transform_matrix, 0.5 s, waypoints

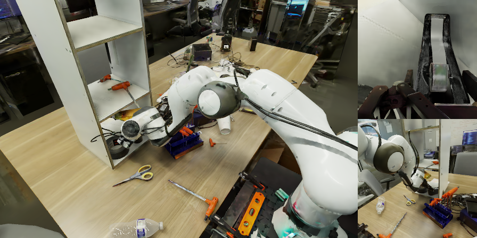R 823 -2 74, 58 -43 -69, -58 -82 2, 64. Camera 99 461 855, 50 -58 -65, -75 -66 0
matrix: 0.571 -0.577 0.584 0.823 -0.387 -0.817 -0.428 -0.002 0.724 0.019 -0.690 0.074; gripper: 0.064

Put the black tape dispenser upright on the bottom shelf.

matrix: 0.578 -0.565 0.589 0.827 -0.391 -0.825 -0.409 0.002 0.717 0.006 -0.697 0.060; gripper: 0.077
